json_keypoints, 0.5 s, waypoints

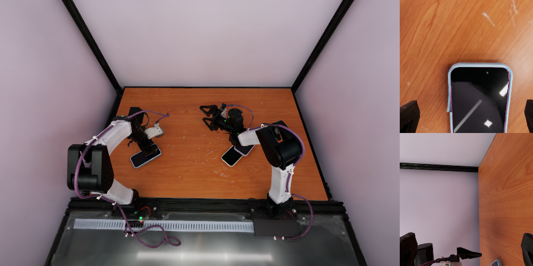R 430 2 139, 57 82 -12, -1 -14 -99, 89. L 290 269 63, 13 -15 -98, -81 -58 -2, 89. Camera -118 0 851, 52 2 -85, 2 -100 -2
{"right": {"points": [361.9, -95.7, 153.2, 430.3, 9.8, 192.9, 429.5, -5.5, 84.8]}, "left": {"points": [275.3, 286.4, 180.5, 245.9, 237.0, 61.8, 334.6, 300.6, 63.7]}}

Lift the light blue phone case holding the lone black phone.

{"right": {"points": [361.1, -93.6, 156.2, 428.5, 11.0, 199.7, 429.9, -1.7, 91.2]}, "left": {"points": [272.6, 282.7, 176.7, 240.5, 231.8, 59.4, 330.3, 294.0, 58.7]}}
